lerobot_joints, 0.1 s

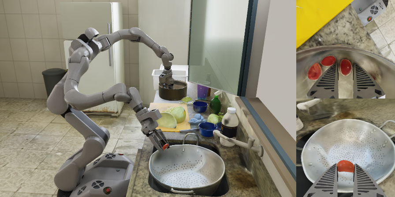R joints -51 -54 16 -101 97 -58 -55, 559 -554 199, 58 -28 -77, -45 -89 -1, 49. L joints -65 46 145 -83 -14 -10 -56, 546 342 179, 4 5 -100, -82 57 -1, 48. Camera 604 -1763 920, -10 93 -34, 99 11 0
{"right_j1.pos": -51.1, "right_j2.pos": -53.5, "right_j3.pos": 16.2, "right_j4.pos": -101.3, "right_j5.pos": 96.9, "right_j6.pos": -58.5, "right_j7.pos": -54.8, "right_grip.pos": 41, "left_j1.pos": -65.0, "left_j2.pos": 46.4, "left_j3.pos": 145.0, "left_j4.pos": -83.3, "left_j5.pos": -14.0, "left_j6.pos": -9.5, "left_j7.pos": -56.3, "left_grip.pos": 40}

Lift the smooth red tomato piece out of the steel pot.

{"right_j1.pos": -51.1, "right_j2.pos": -53.5, "right_j3.pos": 16.2, "right_j4.pos": -101.3, "right_j5.pos": 96.9, "right_j6.pos": -58.5, "right_j7.pos": -54.8, "right_grip.pos": 40, "left_j1.pos": -64.4, "left_j2.pos": 46.4, "left_j3.pos": 144.8, "left_j4.pos": -81.7, "left_j5.pos": -13.9, "left_j6.pos": -10.8, "left_j7.pos": -56.3, "left_grip.pos": 41}
